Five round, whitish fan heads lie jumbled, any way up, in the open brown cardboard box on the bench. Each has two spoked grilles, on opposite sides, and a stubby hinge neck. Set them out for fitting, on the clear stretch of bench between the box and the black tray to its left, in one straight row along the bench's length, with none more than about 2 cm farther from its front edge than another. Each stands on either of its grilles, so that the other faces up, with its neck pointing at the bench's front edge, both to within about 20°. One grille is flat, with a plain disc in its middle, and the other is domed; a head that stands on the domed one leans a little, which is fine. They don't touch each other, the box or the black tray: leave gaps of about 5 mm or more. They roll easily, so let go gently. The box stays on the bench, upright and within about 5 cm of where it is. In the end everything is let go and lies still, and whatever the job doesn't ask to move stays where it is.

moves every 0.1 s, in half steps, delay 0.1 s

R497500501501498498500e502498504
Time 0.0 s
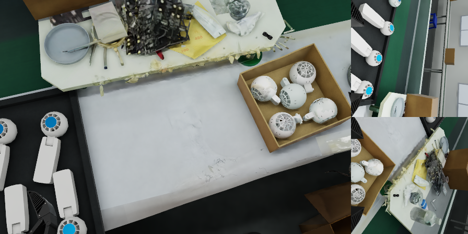C572 R588668330430557542551501586094e645672238 L425672274454530584587498548095e489698170

R493498505500492496500e513488514
R481498510502482489500e524474530
R471502514502474485500e532462544
R464508514502466480500e537450556
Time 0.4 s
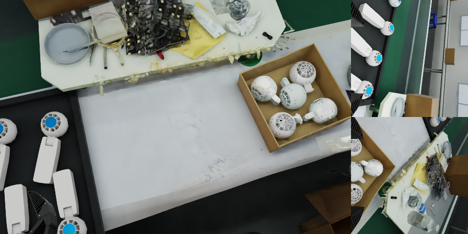C572 R584667332429561535541496591094e649667244 L425672274454530584587498548095e489698170

R458514513502460476500e537438568
R451522509500454472500e533428579
R448534502496450470500e527420589
R448544498496446467500e516414597
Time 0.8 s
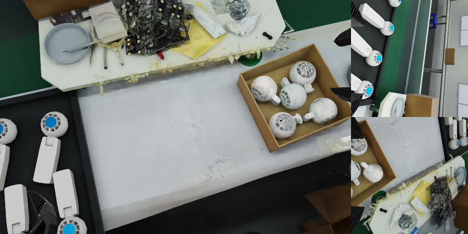C572 R574671333434574513509490599094e655653260 L425672274454530584587498548095e489698170

R452556491493444464500e501412602
R458566485491444460500e486410608
R466572478489444459500e471414606
R477576473488442461500e458420601
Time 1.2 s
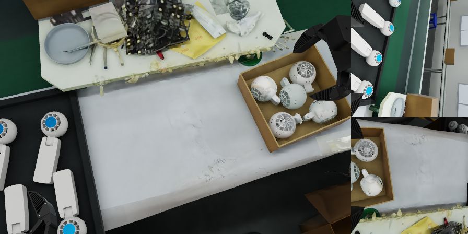C572 R565682330456589486466498594094e653636281 L425672274454530584587498548095e489698170

R487576470488446461500e446428594
R498574471488450461500e437438586
R507568472487452462500e433450577
R511560476489456466500e432462565
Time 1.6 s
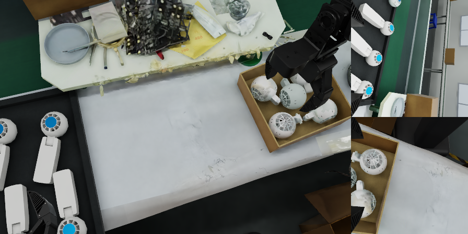C572 R563696324490594468436519574094e642623298 L425672274454530584587498548095e489698170

R515550481491464472500e437466554
R517538487493470475500e446474541
R514526492495478481500e458484529
R508518493497488489500e474492517
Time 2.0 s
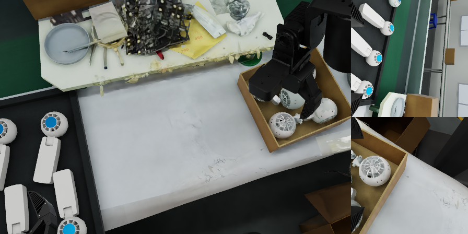C572 R566704321514592464425534557094e631618307 L425672274454530584587498548095e489698170

R505508499499496495500e490498506
hold
hold
hold
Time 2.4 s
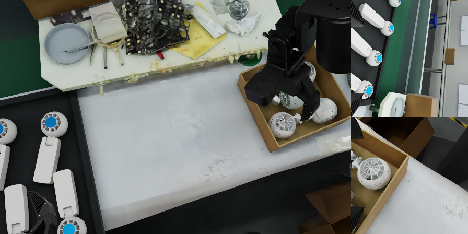C572 R566705321517591463425536556094e629617308 L425672274454530584587498548095e489698170

hold
R501510498500500500474
R504520493500500500474
R506528490500500500477
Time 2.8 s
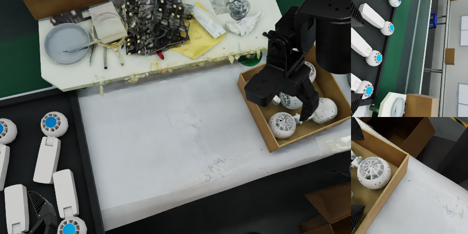C572 R567708320517592464425536556074e629617309 L425672274454530584587498548095e489698170

R508530486500500500489
R508530486
R508528486
R508528486
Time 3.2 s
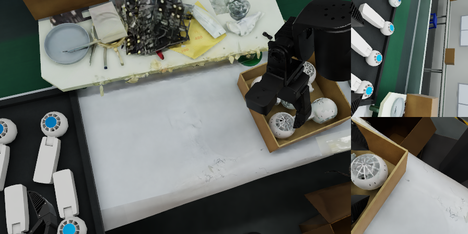C572 R568713318517592464425535556068e629619309 L425672274454530584587498548095e489698170

R506530485
R505526487
R506518490
R504514493
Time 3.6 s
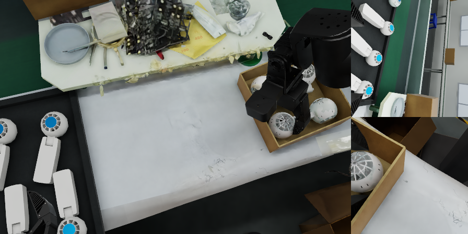C572 R568717316517592464425535556068e628619309 L425672274454530584587498548095e489698170

R503508495498500499480
R502504497498500499480
R501500498500500500484
R501498498500500500486
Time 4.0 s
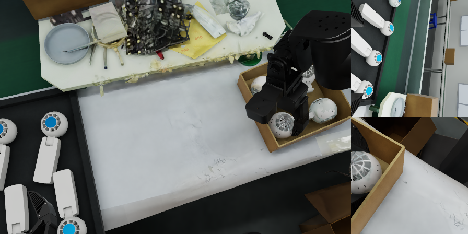C572 R569718316517592464425536555062e628620309 L425672274454530584587498548095e489698170

R501486498500500500486
R501476498500500500486
R499470502
R499468502
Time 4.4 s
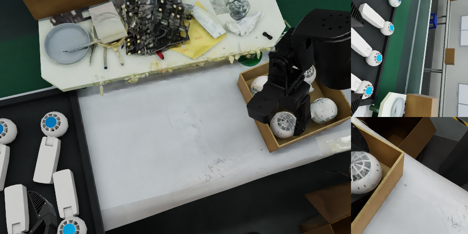C572 R569714316518591463425536555062e630619308 L425672274454530584587498548095e489698170

R497468501
R497470501
R497470501
R499476502
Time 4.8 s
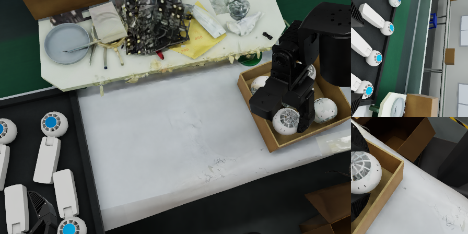C572 R569708316518591463425536555062e632619307 L425672274454530584587498548095e489698170

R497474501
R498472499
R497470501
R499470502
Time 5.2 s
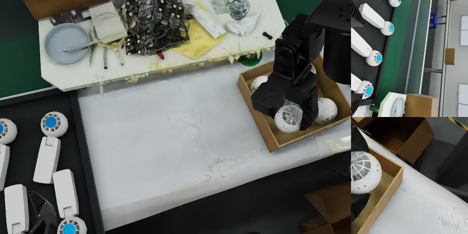C572 R569703316518591463425536555062e633619305 L425672274454530584587498548095e489698170

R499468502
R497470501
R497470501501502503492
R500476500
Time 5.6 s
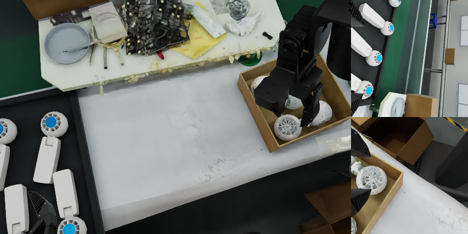C572 R569697316517592464425536555049e635618304 L425672274454530584587498548095e489698170

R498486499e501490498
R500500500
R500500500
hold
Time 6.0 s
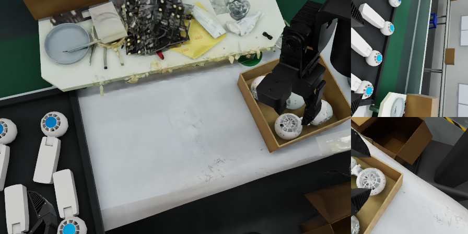C572 R569696316516592464425535556049e635617304 L425672274454530584587498548095e489698170

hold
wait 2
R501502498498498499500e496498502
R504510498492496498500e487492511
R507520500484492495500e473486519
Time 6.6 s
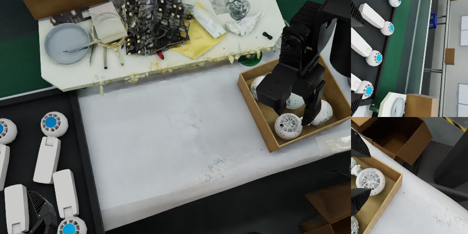C572 R569696315517591462424537554049e633616305 L425672274454530584587498548095e489698170

R510528503478488494500e459480527
R510532506475488495500e447478532
R510532510476490498500e441478531
R507528516478492499500e436482530
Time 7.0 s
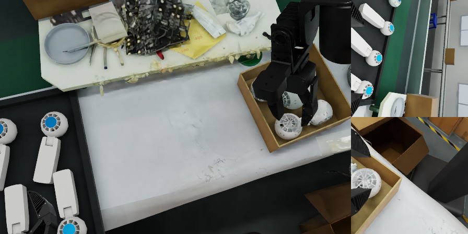C572 R570701316523582447420547538049e622612311 L425672274454530584587498548095e489698170

R503522523481492501500e435486529
R498518527487494502500e438490524
R496514528491496504500e445492519
R494510522494496503500e455496513
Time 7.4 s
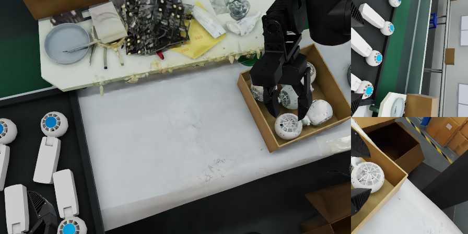C572 R569704320523577441417548530049e613610315 L425672274454530584587498548095e489698170

R497508517e473500507
R500504507e489500503
hold
hold
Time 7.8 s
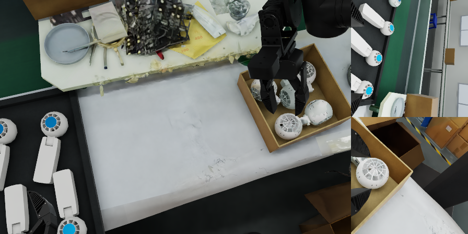C572 R569705322524576440417548528049e608609316 L425672274454530584587498548095e489698170

hold
hold
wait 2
R501510494499500502520
R505520487499500502520
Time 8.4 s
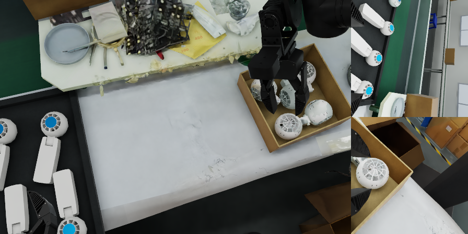C572 R568705321523577440417547528052e608609316 L425672274454530584587498548095e489698170

R507516488500500500515
R509514484500500500506
R507518483
R509524480e497500501
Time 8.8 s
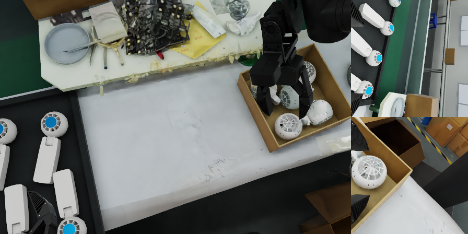C572 R569709319523577440416547528068e609610316 L425672274454530584587498548095e489698170

R509524480e496502502
R512522479
R509522480
R510524478
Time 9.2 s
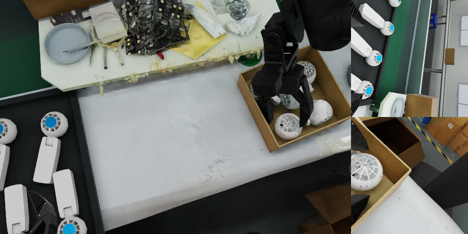C572 R571713315523577441416547529068e609610316 L425672274454530584587498548095e489698170

R508516486
R508510491
R505510491
R504506493499500497480
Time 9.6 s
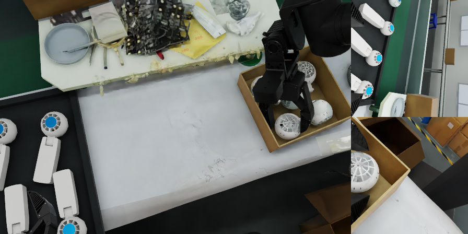C572 R571716313523577440416547528068e609611316 L425672274454530584587498548095e489698170

R503502495499500497480
R501500498498500499484
R501498498500500500488
R501486498500500500488
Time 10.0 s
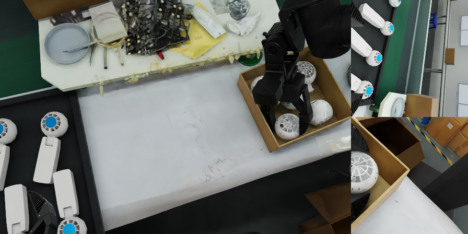C572 R572716313523577440417548528061e610611316 L425672274454530584587498548095e489698170

R501474498500500500488
R500470500
R500470500
R501470498
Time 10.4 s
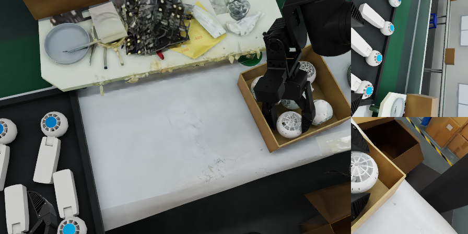C572 R572710313524577440417548528061e612608315 L425672274454530584587498548095e489698170

R501470498
R500470500
R500476500
R500476500
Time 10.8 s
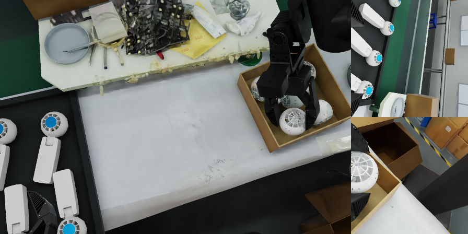C572 R572705313523577440417547528061e614606314 L425672274454530584587498548095e489698170

R501472498
R501470498
R501470498
R498470499e501478494
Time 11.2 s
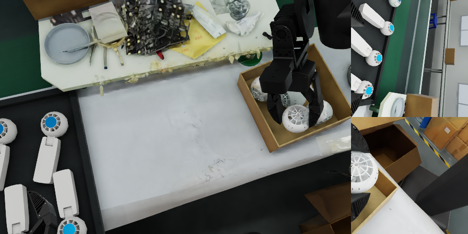C572 R572699313524577440417548528061e616603312 L425672274454530584587498548095e489698170

R498470499e497474494
R500470500
R503476499
R500488500
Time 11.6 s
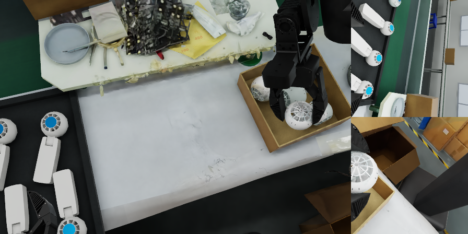C572 R572693313524577440417547528061e617600311 L425672274454530584587498548095e489698170

hold
hold
hold
R495500497e500500500
R478502494499506506490e496500502
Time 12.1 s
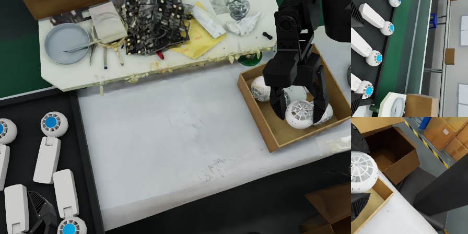C572 R571693313523577440417548529061e617600311 L425672274454530584587498548095e489698170

R453502489497510512490e489498503
R430502485497514517490e483496506
R408500484498520520490e476496509
R388498482496524523490e472496509
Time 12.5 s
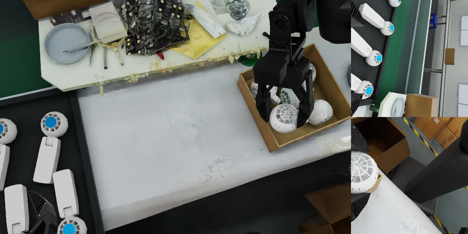C572 R554693310503577436416536540061e613599312 L425672274454530584587498548095e489698170

R373494480495528525490e465496512
R361492480494532527490e461498512
R353490482494536527490e458498513
R348488484493540524490e454502512
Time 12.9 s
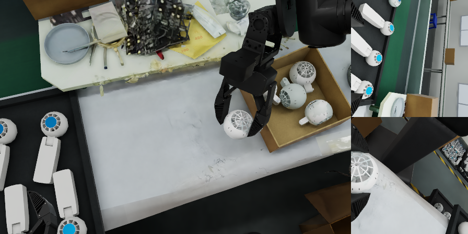C572 R528692307475573436422524557061e606599314 L425672274454530584587498548095e489698170

R348488486491544520490e452504511
R351490490489546519490e447506511
R361496493489548515490e446510510
R369504496489548507490e447512508
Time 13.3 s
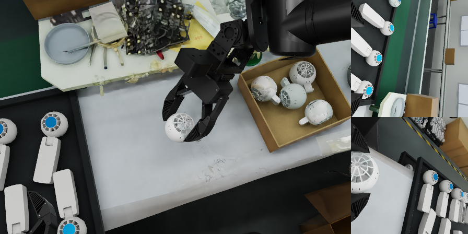C572 R497689307444563446444519581061e596600316 L425672274454530584587498548095e489698170

R381510494487548502490e445516507
R396520493488548497490e446516506
R415530490488546493490e447518504
R431538483486542488490e448520502
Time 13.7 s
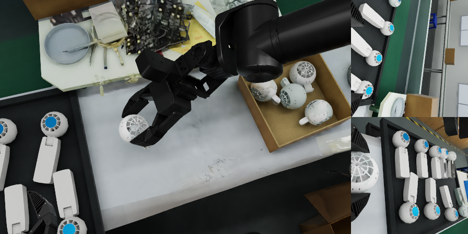C572 R474693307428560466478527594061e586603318 L425672274454530584587498548095e489698170

R446544478486538485490e451522502
R460548473488536481490e454522499
R475552467489532480490e459522499
R485548461490526478490e463520497
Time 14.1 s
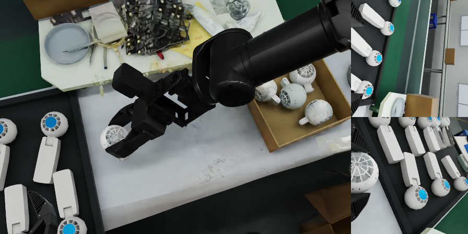C572 R466705303430569482512537592061e576607318 L425672274454530584587498548095e489698170

R495544460491520479490e467518497
R499536462492516482490e471516497
R503530467493512484490e479514497
R502522473495508488490e483510497
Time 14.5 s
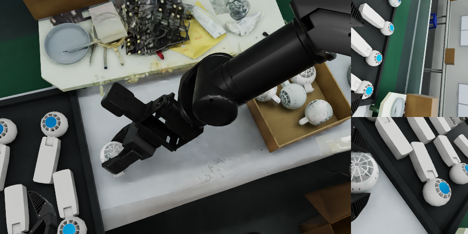C572 R466712298437576486527539588061e571610317 L425672274454530584587498548095e489698170

R501512482497504494490e489506498
R499502490e496502500
hold
hold
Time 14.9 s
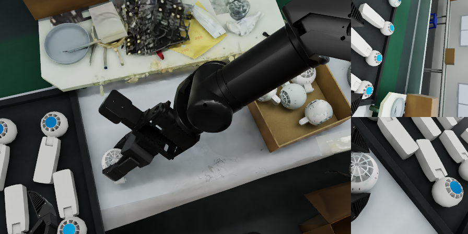C572 R466713296439578486530539587061e569611317 L425672274454530584587498548095e489698170

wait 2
R499510497
R501522498
R502520501
R501514503
R498506503502500501514
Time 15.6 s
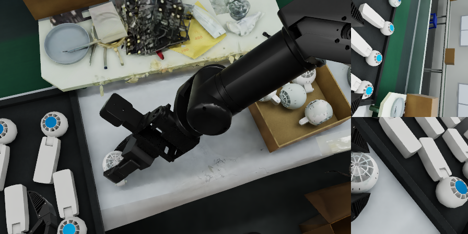C572 R467716295439578486530539587061e568613317 L425672274454530584587498548095e489698170

R499504502500500500510
R501500503500500500507
R502498504
R508488507
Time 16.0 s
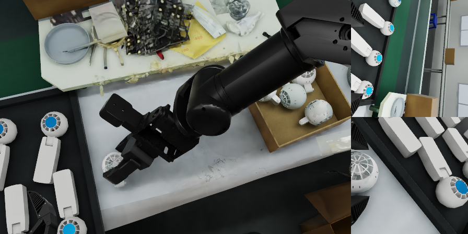C572 R466716295439578486530539587070e569613317 L425672274454530584587498548095e489698170

R511478509
R512472511
R513474510
R512474511
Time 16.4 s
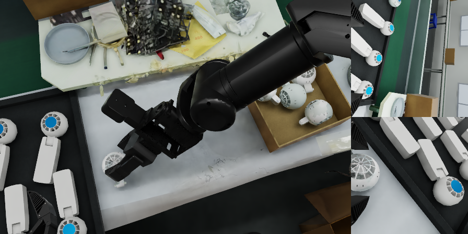C572 R469712297439578486529539587070e572610317 L425672274454530584587498548095e489698170

R513474510
R512472511
R511476509
R509480508
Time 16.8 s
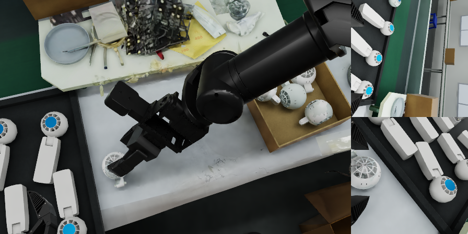C572 R471706298439578486529539587070e575607317 L425672274454530584587498548095e489698170

R509482508
R506490506
R502496504
hold
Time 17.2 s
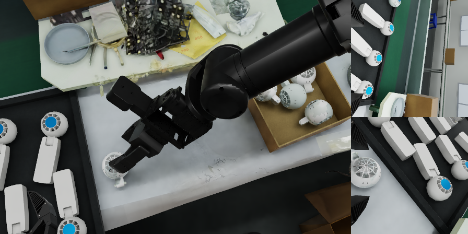C572 R472704299439578486529539587070e578604317 L425672274454530584587498548095e489698170

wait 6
R499474502e508486498
R499426502e523460492
R495408501e525452489
R493442500e514472492
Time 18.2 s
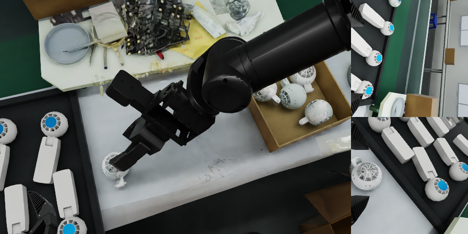C572 R472693299439578486530539587070e579601317 L425672274454530584587498548095e489698170

R498486499
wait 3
R503502502e503500499
R516504505501492498500e507496500
R535510511505482496500e513488498
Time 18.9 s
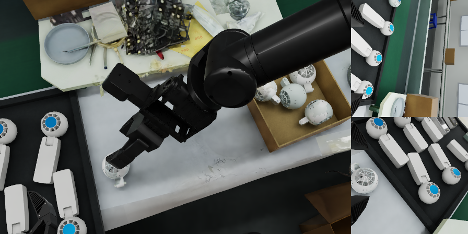C572 R473692298440578484527539588070e582597316 L425672274454530584587498548095e489698170

R554514522506478494500e519482495
R580520530504474489500e525478493
R606524540505472480500e530474492
R631524553503472474500e534472489
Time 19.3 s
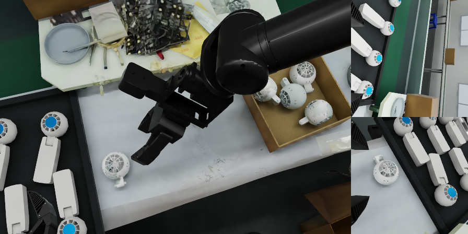C572 R490697303451584475512535593070e586594315 L425672274454530584587498548095e489698170

R656520562500474468500e538470487
R679516571498482460500e540472486
R693502574497490457500e541472485
R698486573494498455500e544474484
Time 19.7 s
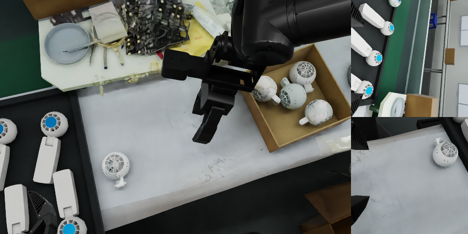C572 R526700315481592467506535594070e594589312 L425672274454530584587498548095e489698170

R698472568492506454500e542478483
R687460560494514455500e541480482
R671450548493520459500e540482484
R646446536493524464500e535486483
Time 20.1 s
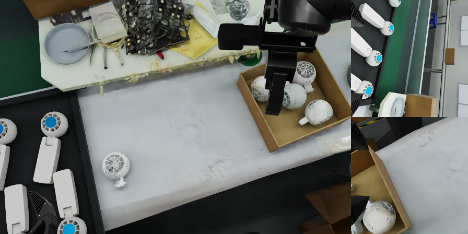C572 R565692326509592461524536590070e602584309 L425672274454530584587498548095e489698170

R622450524495524469500e531490486
R595458516497522477500e526492487
R566468510497518485500e519494490
R537480508498512492500e510496494
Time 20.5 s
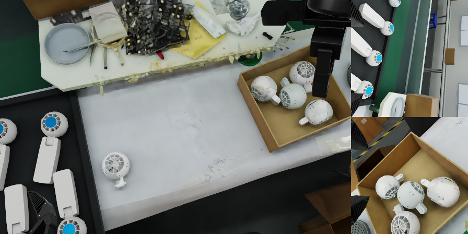C572 R586683329519587455545533583070e607583306 L425672274454530584587498548095e489698170

R514492504499506497500e505498496
R505498503
hold
hold
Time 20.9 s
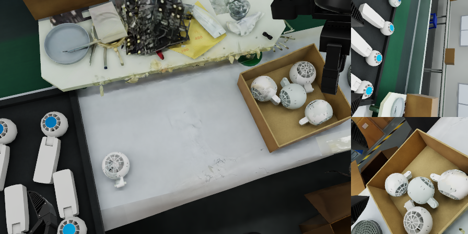C572 R588683330519587455546533582070e608583306 L425672274454530584587498548095e489698170

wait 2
R500510500
R501522498
R499530497
R499530497
R499530497e484504507
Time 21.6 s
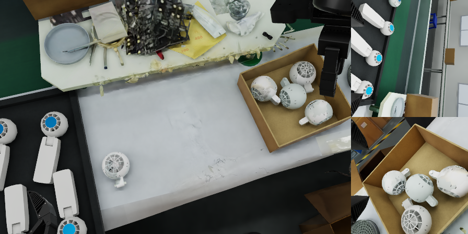C572 R588688330519587455547532582070e607585308 L425672274454530584587498548095e489698170

R499526497e484498504
R504524500
R503528499
R499530497
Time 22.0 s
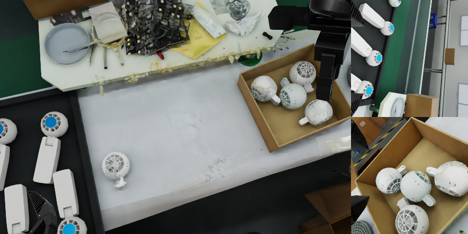C572 R588693329519587455547532582070e606587309 L425672274454530584587498548095e489698170

R498530496
R498530499
R498526499
R499526497
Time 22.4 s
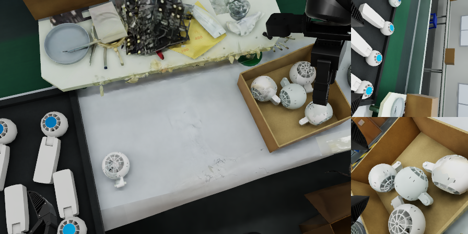C572 R588699329519587455547533582070e605590311 L425672274454530584587498548095e489698170

R498528496
R499530497
R498530499
R498530499
